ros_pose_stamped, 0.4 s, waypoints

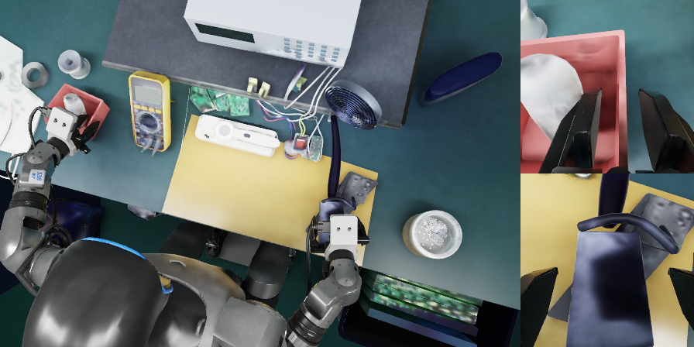R 172 -246 66, 65 19 -73, 25 -97 -2, 82. L 263 368 58, 74 -10 -66, -24 -96 -13, 27. Camera 183 -153 876, 6 11 -99, 24 -97 -9
right_pose: {position: {x: 0.1717, y: -0.2463, z: 0.0656}, orientation: {x: -0.924, y: -0.115, z: -0.360, w: 0.057}}
right_gripper: {position: 0.0818}
left_pose: {position: {x: 0.2626, y: 0.3683, z: 0.0577}, orientation: {x: -0.902, y: 0.138, z: -0.410, w: 0.009}}
left_gripper: {position: 0.0269}

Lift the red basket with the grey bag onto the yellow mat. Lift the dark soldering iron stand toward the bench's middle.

right_pose: {position: {x: 0.1686, y: -0.2471, z: 0.0410}, orientation: {x: -0.924, y: -0.120, z: -0.359, w: 0.052}}
right_gripper: {position: 0.0416}
left_pose: {position: {x: 0.2636, y: 0.3676, z: 0.0435}, orientation: {x: -0.905, y: 0.139, z: -0.402, w: 0.007}}
left_gripper: {position: 0.0000}
